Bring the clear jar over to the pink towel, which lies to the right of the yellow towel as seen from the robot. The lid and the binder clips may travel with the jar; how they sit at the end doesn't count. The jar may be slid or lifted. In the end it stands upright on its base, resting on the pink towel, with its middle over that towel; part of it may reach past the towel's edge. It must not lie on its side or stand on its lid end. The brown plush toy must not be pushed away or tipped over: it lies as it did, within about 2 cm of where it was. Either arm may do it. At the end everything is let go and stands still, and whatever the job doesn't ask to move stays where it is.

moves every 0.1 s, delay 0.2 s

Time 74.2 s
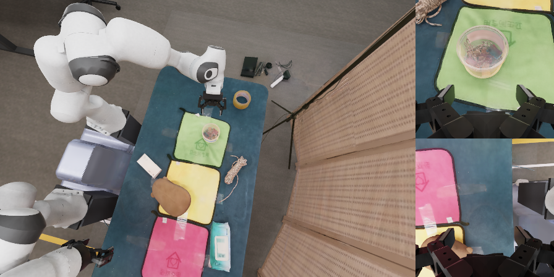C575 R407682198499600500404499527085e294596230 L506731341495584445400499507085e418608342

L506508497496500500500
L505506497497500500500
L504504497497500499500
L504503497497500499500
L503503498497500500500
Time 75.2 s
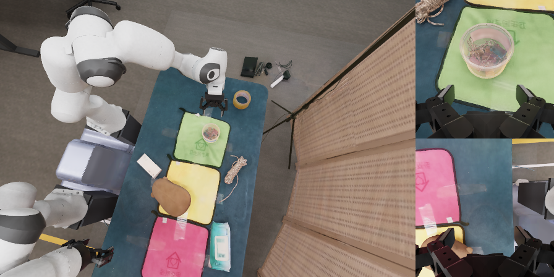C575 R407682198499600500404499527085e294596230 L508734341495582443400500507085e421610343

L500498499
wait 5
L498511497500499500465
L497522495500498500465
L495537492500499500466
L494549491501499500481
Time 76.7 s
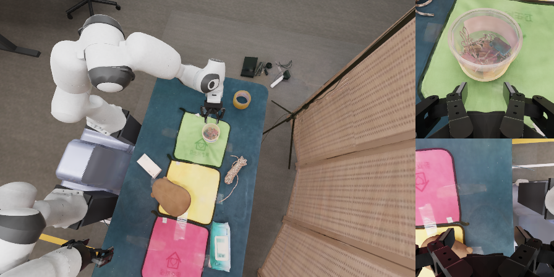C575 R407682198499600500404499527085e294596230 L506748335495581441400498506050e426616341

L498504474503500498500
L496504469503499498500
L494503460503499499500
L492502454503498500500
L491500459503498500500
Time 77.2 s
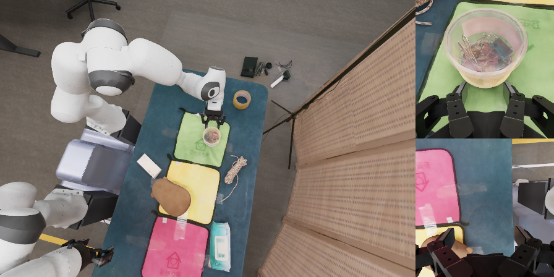C575 R407682198499600500404499527085e294596230 L507750325495580441400500508050e427617338

L491498459503498500500
L490497459503498500500
L491497463503498500500
L491497461503497500500
L491497459503497499500
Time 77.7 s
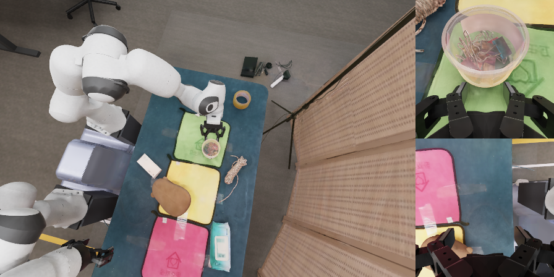C575 R407682198499600500404499527085e294596230 L506750307495580441400499508050e426616332

L491497463503498499500
L491498461503498500500
L491498460503498500500
L492498463502498500500
L493498461502498499500
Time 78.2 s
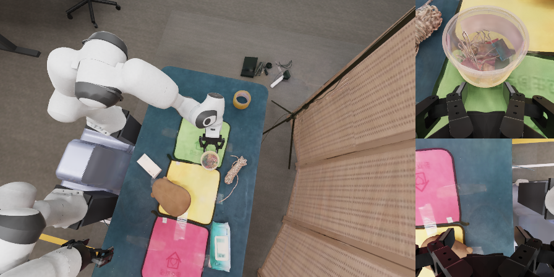C575 R407682198499600500404499527085e294596230 L505750291495581441400499508050e425616327

L494498459503498499500
L495499463503497499500
L496499460503497499500
L497499458502498499500
L499499462502498499500
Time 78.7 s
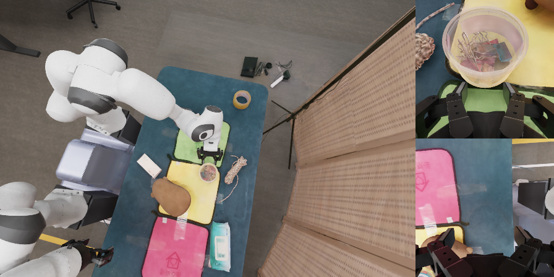C575 R407682198499600500404499527085e294596230 L502750275495581441400499508050e423616322

L500501460502498499500
L501503459503498499500
L502505466503498499500
L503506463503498499500
L503507460502499499500
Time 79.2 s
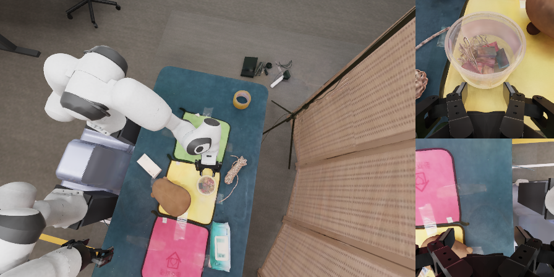C575 R407682198499600500404499527085e294596230 L500748260494581441400499508050e422617317

L504507470
L503507468502501499500
L502507466503502499500
L501507461503505499500
L500507456503507499500
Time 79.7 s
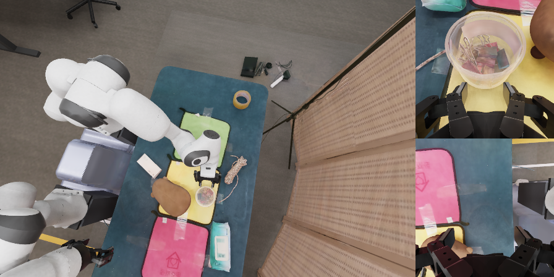C575 R407682198499600500404499527085e294596230 L499748247493580441400499510050e422619312

L498507455504509499500
L497508455504511499500
L495508457504512499500
L494508458503513499500
L492507458503513499500
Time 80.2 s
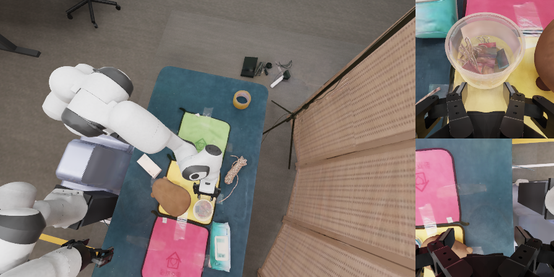C575 R407682198499600500404499527085e294596230 L497748230488580441402500520050e423624306

L491507458503513500500
L490507458504513500500
L489507458504513499500
L488507459504513499500
L487508459504512499500
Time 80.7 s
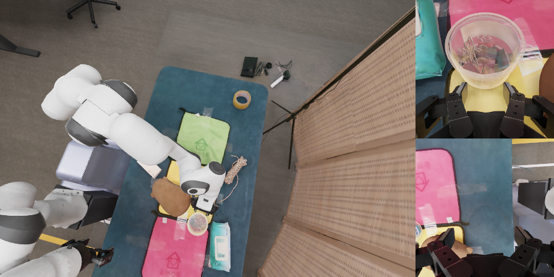C575 R407682198499600500404499527085e294596230 L492748214479580444406500535050e423630300

L485508460504511499500
L485508460503510498500
L484507460503509498500
L483507460503508498500
L482507461504506499500
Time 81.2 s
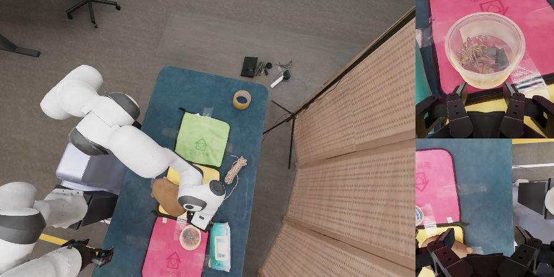C575 R407682198499600500404499527085e294596230 L485748199472580447412500547050e422636293

L481507461504504498500
L481507462504502498500
L481507462504502498500
L485506468504501498500
L489506473503501497500
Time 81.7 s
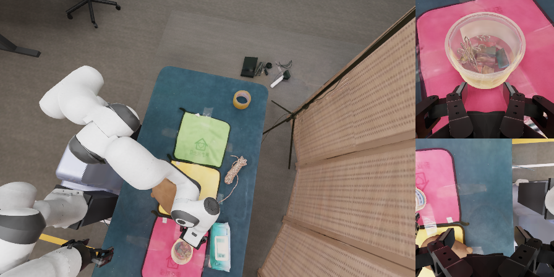C575 R407682198499600500404499527085e294596230 L476748184468580449414499552050e420641288

L500502490503500497534
L509497506503500497534
L517482519503500497534
L521469527504500497522
L519450530504501497510
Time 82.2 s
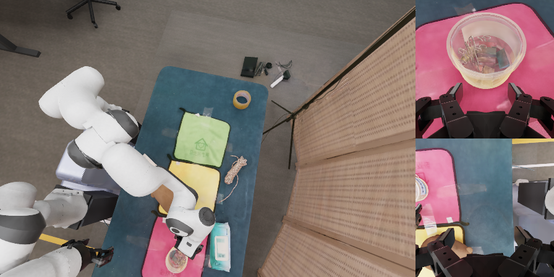C575 R407682198499600500404499527085e294596230 L475747179468579448414499552075e419642286

L513436531504501498500
L507434530505501498500
L503437530506501498500
L498460525506501498500
L496482520506501498500
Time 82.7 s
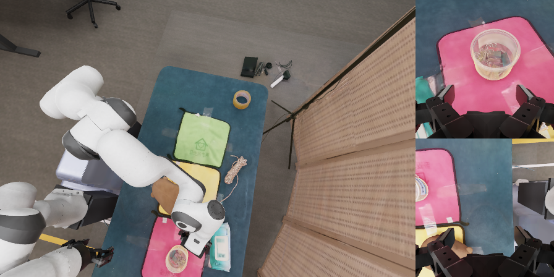C575 R407682198499600500404499527085e294596230 L483725185469579447414501552085e419634291

L494500516506500499500
L494510513506500499500
L495510511506500499500
L497507510506500498500
L499503507505500498500
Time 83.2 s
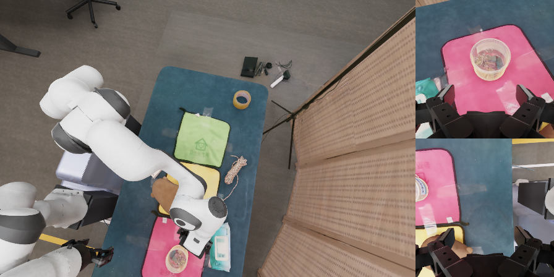C575 R407682198499600500404499527085e294596230 L482720188468579448415500552085e417628294

L500499504503500498500
L500497502
L500498501
hold
hold
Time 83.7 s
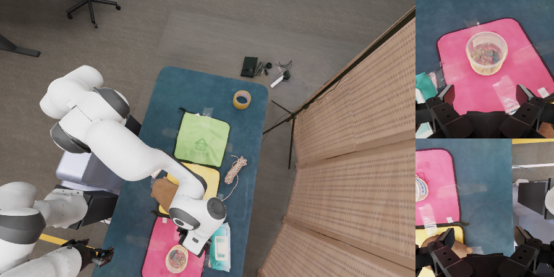C575 R407682198499600500404499527085e294596230 L481721190469582451415499553085e417627294

L501502499
L501502499
hold
hold
hold
